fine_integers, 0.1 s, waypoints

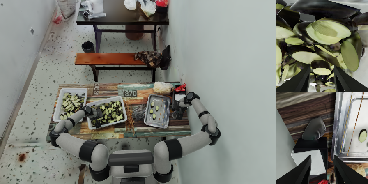R 406 -364 184, 8 -2 -100, 25 97 0, 35. L 415 288 75, 17 5 -98, -28 96 0, 36. Camera -85 -16 1310, 51 -3 -86, -5 -100 1
40586,-36351,18434,3794,30317,-105,3466,41540,28812,7518,-4245,29347,338,3554

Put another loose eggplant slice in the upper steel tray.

40539,-36418,18338,3722,30334,-126,3498,41567,28864,7453,-4343,29327,512,1947
